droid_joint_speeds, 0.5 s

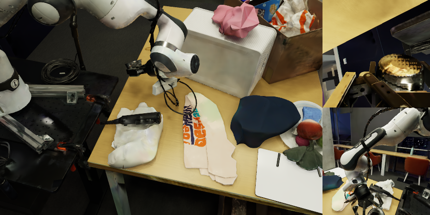R joints 11 53 10 -85 27 88 -135, 416 303 103, -82 30 -49, -45 -86 24, 69. Camera 798 -571 866, -19 66 -73, 96 28 0

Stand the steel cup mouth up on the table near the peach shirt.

[0.02, 0.21, 0.03, 0.15, -0.03, 0.06, -0.23, 0.67]
